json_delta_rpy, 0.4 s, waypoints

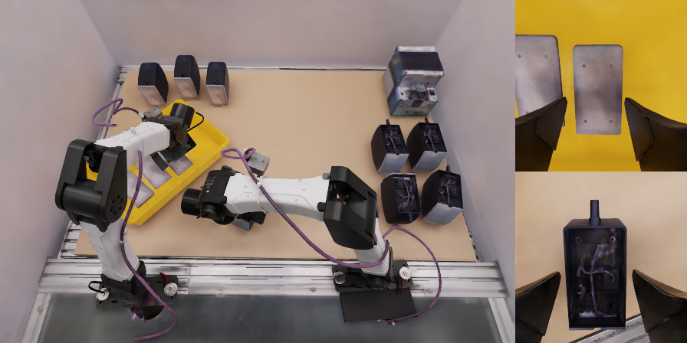R 199 10 100, 60 -32 -73, -48 -88 -1, 88. L 394 236 29, 42 40 -81, 66 -75 -2, 70. Camera -117 -5 842, 47 -2 -88, -6 -100 -1

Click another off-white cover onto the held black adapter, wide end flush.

{"right": {"position": {"x": 16.0, "y": -15.9, "z": -16.8}, "rotation": {"roll": 7.4, "pitch": 18.4, "yaw": 3.2}}, "left": {"position": {"x": 0.6, "y": -2.9, "z": -0.8}, "rotation": {"roll": -0.7, "pitch": 0.1, "yaw": -0.5}, "grip": 0.78}}
